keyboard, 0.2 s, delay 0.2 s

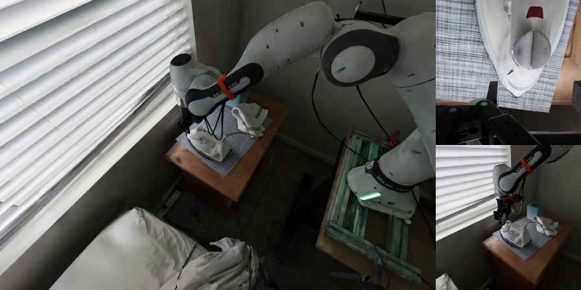R -118 697 520, -1 100 -3, -51 -3 -86, 66. Camera 818, 0 86 52, 100 0 0

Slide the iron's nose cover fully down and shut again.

> d1 f7 s1 x8
